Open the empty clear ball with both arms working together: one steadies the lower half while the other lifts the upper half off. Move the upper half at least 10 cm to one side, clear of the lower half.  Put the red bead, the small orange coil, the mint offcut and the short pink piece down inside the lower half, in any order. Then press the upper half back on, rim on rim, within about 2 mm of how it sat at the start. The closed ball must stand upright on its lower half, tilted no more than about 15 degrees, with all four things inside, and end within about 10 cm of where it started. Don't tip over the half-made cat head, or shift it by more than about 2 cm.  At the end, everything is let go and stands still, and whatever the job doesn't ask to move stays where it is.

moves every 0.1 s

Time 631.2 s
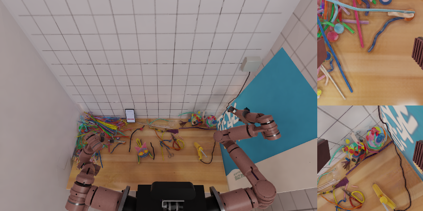C555 R617733397501582557576536446081e581718351 L399799379499596529600501500082e376773331

R494504502500498499500
R489511503499496498500 L498499502
R480519506499493497500e473509485 L498499502
R473524509499491496500e465512479
R461530511499487496500
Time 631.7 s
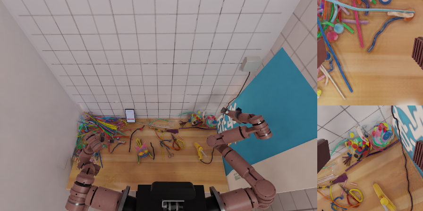C555 R606740401498581558584533457081e572723346 L399799379499596529600501500082e376773331

R456535513499485495500
R455537513498484494500
R454537513498484493500
R454538513499484494500
R455538512499483494500
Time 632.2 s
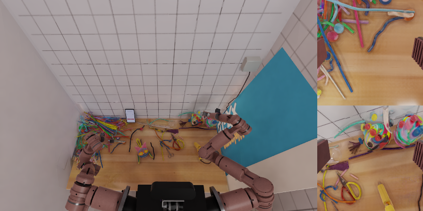C555 R585755409491582556595524480081e562736336 L399799379499596529600501500082e376773331

R455538512499483493500e502531488
R454538513499484493500e507531492
R458539513498484493500
R458537512498484494500
R455538513499484494500
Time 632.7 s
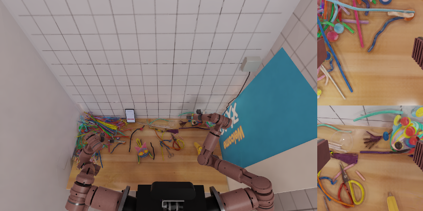C555 R558775418483584551598512513081e563748330 L399799379499596529600501500082e376773331

R455538512499484493500e511515501
R456537512499484493500e514512506
R461537513499484494500
R464533511499486494500
R470528509500489495500
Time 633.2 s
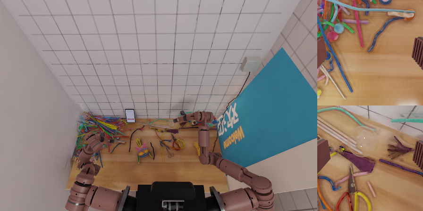C555 R534792426478586545592503539081e566750332 L399799379499596529600501500082e376773331

R479520506500492497500
R487515503499495497500
R494508502499498498500
R500504500e506502504
R502504499e506504502
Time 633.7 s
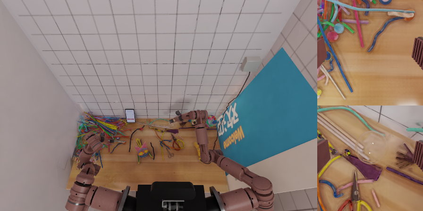C555 R529795428477587544589501545081e567748334 L399799379499596529600501500082e376773331

R503504500
R502504499
R502504499
R501502500
hold
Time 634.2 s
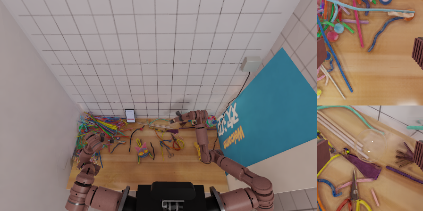C555 R529796427477587543589501545081e568749334 L399799379499596529600501500082e376773331

hold
hold
R501507499
R501515498501499500500
R502530495502499500500
R502541494502500501500
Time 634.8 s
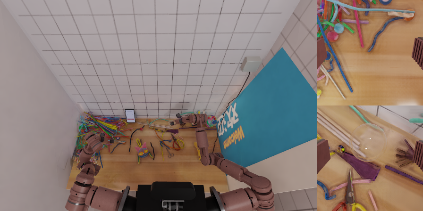C555 R530805427477586546589500545081e569754332 L399799379499596529600501500082e376773331

R500541499
R497539504
R497527506e510505504
R497518506500500500500e509502506
R499508505
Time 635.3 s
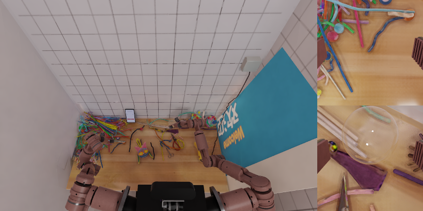C555 R528821429476586546589500546081e572759331 L399799379499596529600501500082e376773331

R500502501
hold
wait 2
R498504503
R496507505
R495509507501500501500
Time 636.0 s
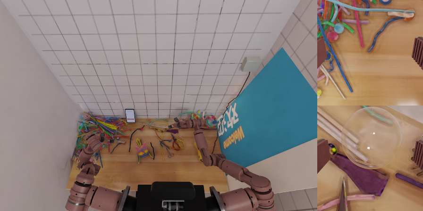C555 R527823431476585546589500546081e572758332 L399799379499596529600501500082e376773331

R494510509
R495509509
R495506509
R495505509
R496503508
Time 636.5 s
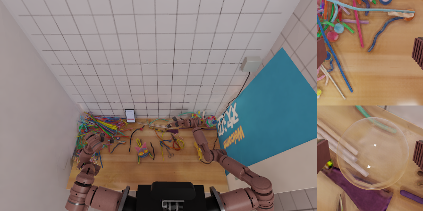C555 R524827435475585547589500546081e573752337 L399799379499596529600501500082e376773331

R499501504
hold
R500500500500500500495
R500500500500500500495
R500500500500500500495
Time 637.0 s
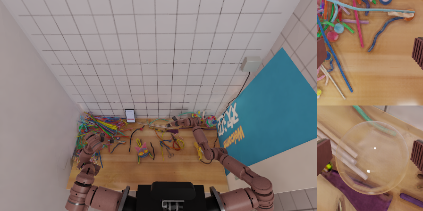C555 R524827436475585547589500546078e574750339 L399799379499596529600501500082e376773331

R500500500500500500492
R500500500500500500492
R500500500500500500492
R500500500500500500506
hold
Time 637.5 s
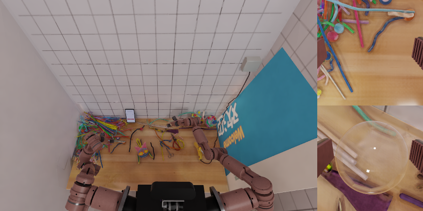C555 R524827436475585547589500546076e574750339 L398799379499596529600501500082e376773332

hold
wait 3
R500493499 L507498501500502500500
R500487499 L513496502500504500500
R501473498 L529492506499509500500e501485517
R501461496 L542488508499513500500e503478525
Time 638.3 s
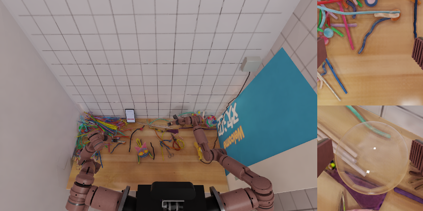C555 R525821436476585547589500545076e573751337 L405797380501596528600501493082e377770335

R500462484501495500500 L549484510499517501500
R501467472501490500500 L557482512498518500500
R502484459500486500500 L560481513499519500500
R502496452500483500500 L559481512499519500500e520466528
R503503444500481500500 L560483508499519499500e518468524
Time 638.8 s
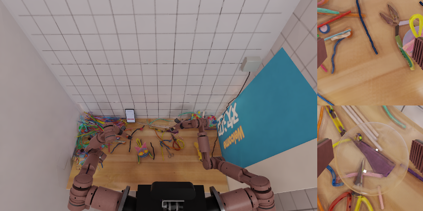C555 R525807415465585540575499566076e573764327 L438788386511597523590500457082e391756351

R504503440500479500500 L558485505501519499500
R504504439500478500500 L561490497503519497500
R504504440500478500500 L562494490504519495500
R505504440500478500500 L560499481506518493500
R505504440500479500500 L556503475507517492500
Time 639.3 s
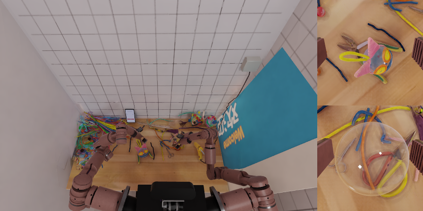C555 R526808386453585524544499590076e580777317 L467784382525594524573498432082e404752355

R504504447500482500500 L554508471507517492500
R504504452500483500500 L554510469508516491500
R503514465500488500500 L550520468509515489500
R502524477500493499500 L544528468509513487500
R502529484500496499500 L538539468509511485500
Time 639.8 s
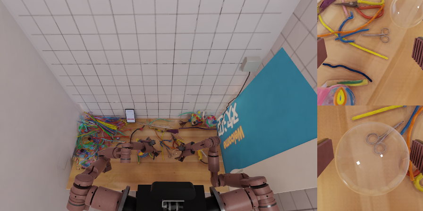C555 R527816362448585511519499598076e586785307 L498793365555578529548499412082e405770342

R501532492 L532546469508509485500e478566427
R501525495 L526551471507507485500e476560413
R501516497 L527550474505505484500
R500512499 L518549482503504489500
R500510499 L516538491504503491500e490513453
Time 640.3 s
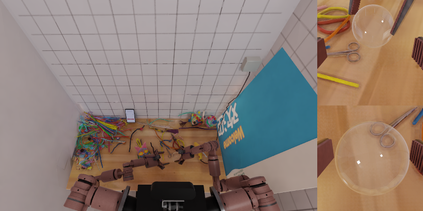C555 R527826361448585511518499598076e590789301 L512814354576557530538499407082e392792309

R500505499 L516533499503503493500e501510464
L518531502502503492500
L513522505502501494500
L508517503501501497500
L505507502
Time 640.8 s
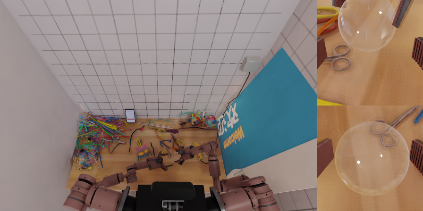C555 R527827361448585511518499598076e590789300 L520827355584546529533499406082e392795299

L501502501
hold
hold
L504502502
L508505504
L512508506
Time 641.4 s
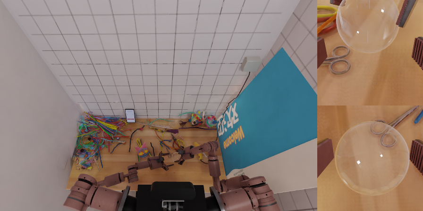C555 R527827361448585511518499598076e590789300 L522829356584546529533499406082e394795300

L515511507
L514508506e518502498
L511506505e516502496
L510505504
L510504504
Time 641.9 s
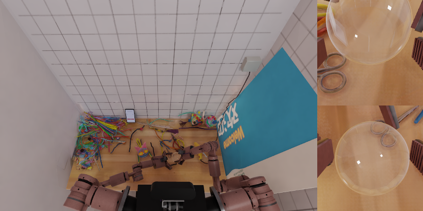C555 R527827361448585511518499598076e590789300 L529833359584546529533499406082e402796300

L509504504
L508504503
L505502502
hold
L500500500500500500493
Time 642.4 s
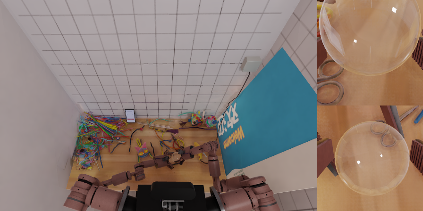C555 R527827361448585511518499598076e590789300 L532834360584546529533500406082e405795301

L500500500500500500493
L500500500500500500487
L500500500500500500487
L500500500500500500487
L500500500500500500487
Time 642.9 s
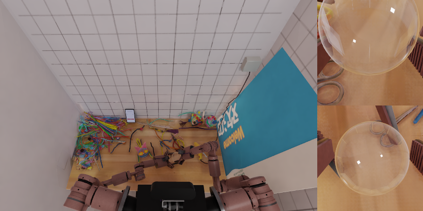C555 R527827361448585511518498598076e590789300 L532834360584545529533499406073e405795301

L500500500500500500493
L500500500500500500493
L500500500500500500493
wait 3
R500496500
R500492500
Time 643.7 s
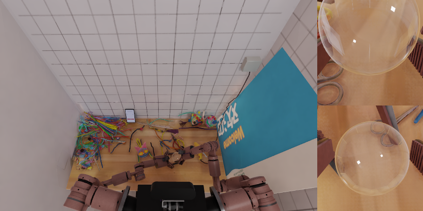C555 R527826361448585510518499598076e590789301 L532834360584545529533500405073e405795301

R500485500
R500480500
R500475501
R500471501
R500476501
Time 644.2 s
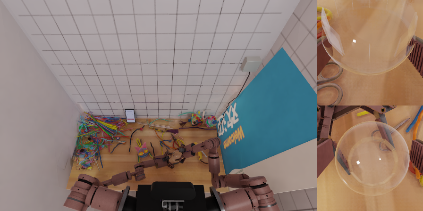C555 R527815360449585510518499598076e587786306 L532834360584545529533500406073e405795301

R499481502
R499490501
R500497501
hold
hold
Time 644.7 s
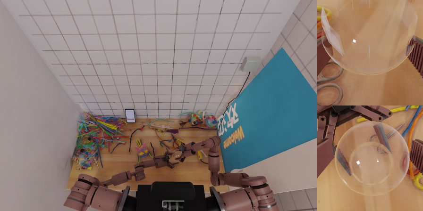C555 R527811361448585510517499598076e586785308 L532834360584545529533500406073e405795301

R504500499500503500500 L500500500500500500514
R507499499500507500500 L500500500500500500509
R516499499499514501500 L500500500500500500507
R524499498499520501500
R530500497500525500500 L495497498
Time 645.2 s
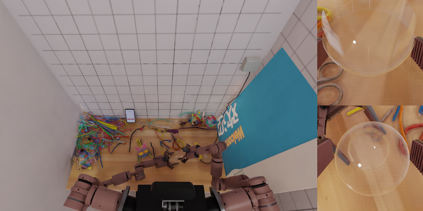C555 R536810360452585523542500591076e586787301 L532834360584545529533500406081e404796301

R532499496500528500500 L489494496
R529503496500529500500 L484492494e488502488
R524506497500529500500 L482491493e486502487
R520510496499528500500 L477482491
R515511497499528500500e505501468 L471476489499499501500
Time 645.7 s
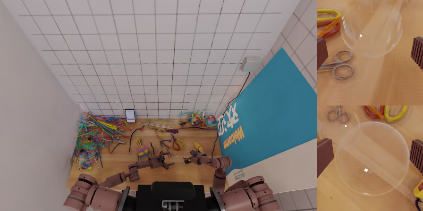C555 R550813359471585544584501554076e585790281 L521826357584545530533500406081e400795298

R514512496499528500500e506500474 L475468496494495510500
R514511497500528499500 L481462502491492519500
R514512496500528499500 L487453511490491520500
R512511497500528500500e498496488 L488452518489489521500e586476551
R513511496500528500500e498498499 L487458535492486516494e573468545
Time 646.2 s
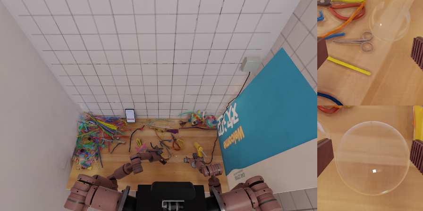C555 R558819357499585552600501500076e585788271 L510809362556577531550498413080e421790312

R514510498500527499500 L484464548493483511494
R512514498500524500500 L480477555495482507489
R510517498500521500500e498500506 L481483557498483503493
R506525498499512500500e512507510 L476492557498483502490e494478532
R502529502500503500500 L475496557499483502493e488480531
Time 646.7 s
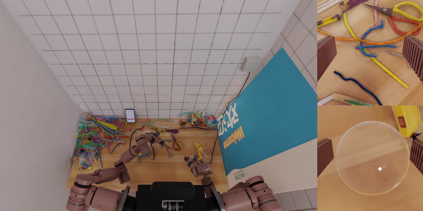C555 R563829356517585549594501466076e584788272 L499801391535585539575498434066e433776330

R502525500 L471504558501483502490
R502517499 L471510555502482500494
R501512499e512505506 L469520551503483499492
R501510499e512505508 L469525548504484499495
R500504501 L468530546504484499492
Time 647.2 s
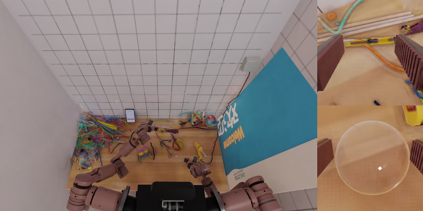C555 R564837356517586549594501465076e589790272 L484809420522582553592500461053e428773335

L469530545505484498495
R500500500500500499514 L474530541504486498494
R500500500500500499505 L478529536503489499500
Re505502506 L487526530502493500500
Re506503506 L496524524501497500500
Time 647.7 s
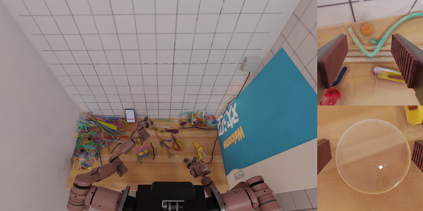C555 R563837356518586549594500465079e590790274 L474825440513578561598499481047e425772337

R500494499 L499518516
R498489495 L501513511
R497477497 L501506506
R498467499 L500501502
R495467506501497501500e493498522
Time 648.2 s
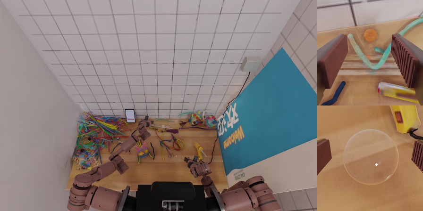C555 R563827355518586549594500466079e586789277 L474829444512578561598500482047e426769339

R493470512500495501500e495499529
R490479525500488500495
R485487536500482501495
R484489546498478500495
R482488551496475499492
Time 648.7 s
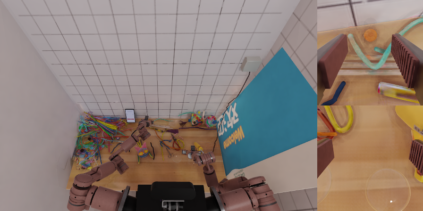C555 R555818372501587549600500498075e584786295 L474829444512578561598499482047e426769339

R482489550493474499492
R483490546491474497492
R485490542489476496492
R487491539487477495492
R487492536487478494492
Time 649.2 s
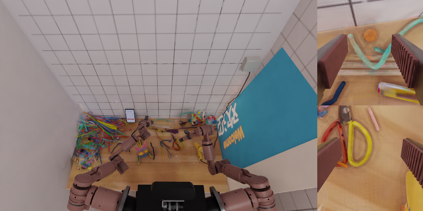C555 R547815395488596527589498546061e582772325 L474829444512578561598499482047e426769339

R488492535487478494492
R491505526491484496492
R494517518495491497492
R497527509496496498492
R498528505498500500492
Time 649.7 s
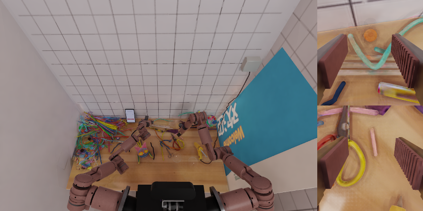C555 R542822406488598513577501564049e580755340 L474829444512578561598499482047e426769339

R501522502500501500492
R502515500500500499492
R502506501499500499492
R502499500499501500492
R502497501500501500492
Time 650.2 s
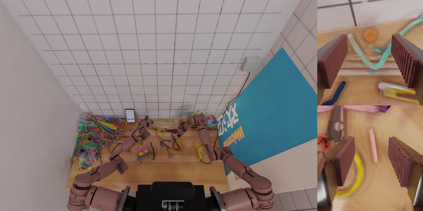C555 R541830407488599513577501564035e580756339 L474829444512578561598499482047e426769339

R502497501500501499492
R502497501500501499492
R502497501500500500494
R501498500
hold
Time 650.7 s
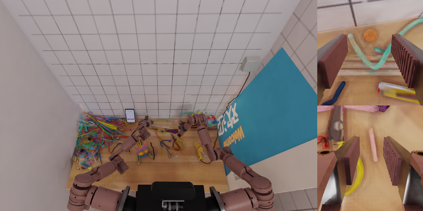C555 R542829407489599513577501564026e581756339 L474829444512578561598499482047e426769339

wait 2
R501502500500497500500
R502504500500495500500
R504507499500490499495
R504510499500485499495
R503511500500489500500
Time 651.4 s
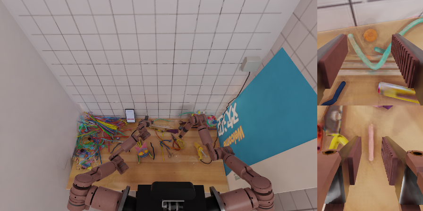C555 R543832406488599511565500576022e582756340 L474829444512578561598499482047e426769339

R502512500500494500500
R500511500
R499510500
R499505500
hold
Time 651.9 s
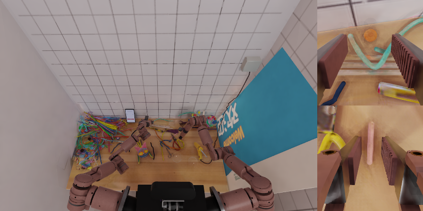C555 R543837406487599510562500578022e583756340 L474829444512578561598499482047e426769339

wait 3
R500501500
R501502500
hold
R500502500
R500502500
R500502500
R500502500
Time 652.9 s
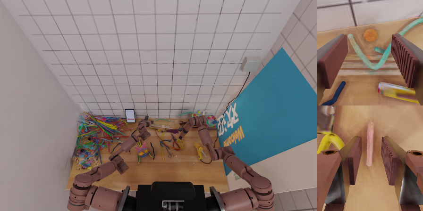C555 R543838407487599510562500578022e583756340 L474829444512578561598499482047e426769339

R500500500
hold
R500500499
hold
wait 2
R500501500500500500495
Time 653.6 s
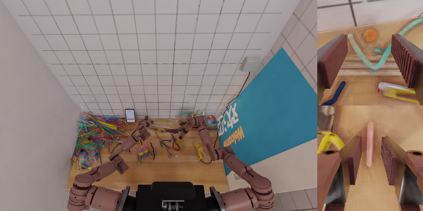C555 R543838407487599511562500578021e583757340 L474829444512578561598499482047e426769339

R500501500500500500495
R500500500500500500495
R500500500500500500495
R500500500500500500495
R500500500500500500495
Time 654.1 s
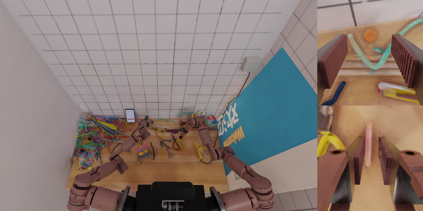C555 R543838407487599511562500578015e583757340 L474829444512578561598499482047e426769339

R500501499500500500495
R500501499500500500495
R500500500500500500495
R500500500500500500495
R500500500500500500495
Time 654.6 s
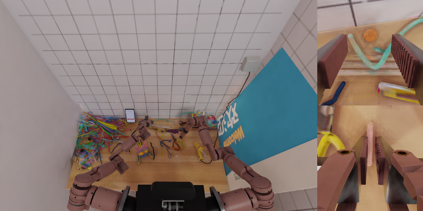C555 R543838407487599511562500578007e583757340 L474829444512578561598499482047e426769339

R500500500500500500495
R500501500500500500495
hold
hold
hold
R500500500500500500508
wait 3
R500494499
R500489500
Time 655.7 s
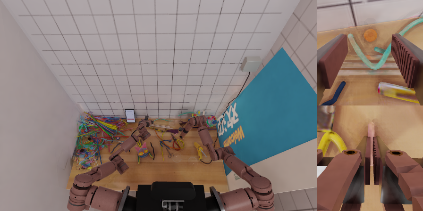C555 R544837407487599511562500578003e583757340 L474829444512578561598499482046e426769339

R499476500
R499464498
R496460488
R493460477
R489472464501500501500
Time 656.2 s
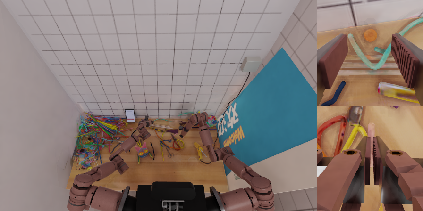C555 R542818398487599511562499578003e582759337 L474829444512578561598499482046e426769339

R487481456
R487486450500500502500
R485486450
R487492453e487517471
R488495458501500501500e488515472
